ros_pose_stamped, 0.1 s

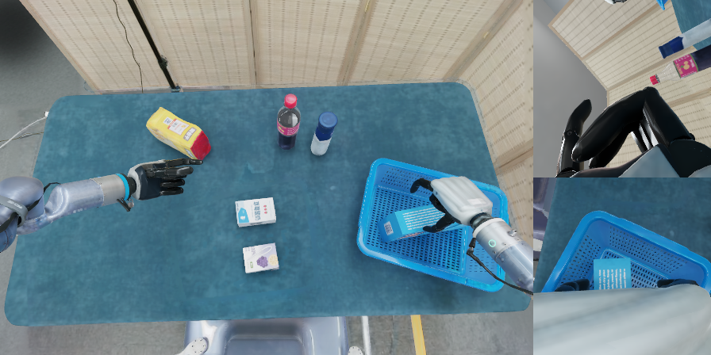R 411 -371 185, -8 48 -87, 99 16 0, 80, tips -17 80 132, -26 146 141, -30 78 91, -45 81 82, -56 79 62. L 495 146 241, 32 -92 23, 54 -1 -84, 81, tips 14 78 133, 28 146 141, 27 78 85, 41 83 72, 58 79 64. Camera 235 -29 875, 35 2 -94, 1 -100 -2
right_pose: {position: {x: 0.4112, y: -0.3711, z: 0.1851}, orientation: {x: -0.626, y: -0.738, z: -0.163, w: 0.190}}
right_gripper: {position: 0.0799}
right_thumb: {thumb_x: -0.0172, thumb_y: 0.0800, thumb_z: 0.1316}
right_index: {index_x: -0.0264, index_y: 0.1459, index_z: 0.1410}
right_middle: {middle_x: -0.0300, middle_y: 0.0777, middle_z: 0.0906}
right_ring: {ring_x: -0.0454, ring_y: 0.0808, ring_z: 0.0820}
right_little: {little_x: -0.0562, little_y: 0.0792, little_z: 0.0618}
left_pose: {position: {x: 0.4946, y: 0.1455, z: 0.2406}, orientation: {x: 0.060, y: 0.619, z: -0.710, w: 0.331}}
left_gripper: {position: 0.0811}
left_thumb: {thumb_x: 0.0135, thumb_y: 0.0783, thumb_z: 0.1327}
left_index: {index_x: 0.0277, index_y: 0.1461, index_z: 0.1409}
left_middle: {middle_x: 0.0274, middle_y: 0.0776, middle_z: 0.0852}
left_ring: {ring_x: 0.0415, ring_y: 0.0827, ring_z: 0.0721}
left_little: {little_x: 0.0575, little_y: 0.0788, little_z: 0.0639}

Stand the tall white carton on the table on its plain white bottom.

right_pose: {position: {x: 0.4155, y: -0.3379, z: 0.1871}, orientation: {x: -0.622, y: -0.735, z: -0.177, w: 0.204}}
right_gripper: {position: 0.0889}
right_thumb: {thumb_x: -0.0170, thumb_y: 0.0807, thumb_z: 0.1311}
left_pose: {position: {x: 0.4946, y: 0.1455, z: 0.2406}, orientation: {x: 0.059, y: 0.619, z: -0.709, w: 0.331}}
left_gripper: {position: 0.0888}
left_thumb: {thumb_x: 0.0135, thumb_y: 0.0785, thumb_z: 0.1325}
left_index: {index_x: 0.0277, index_y: 0.1459, index_z: 0.1410}
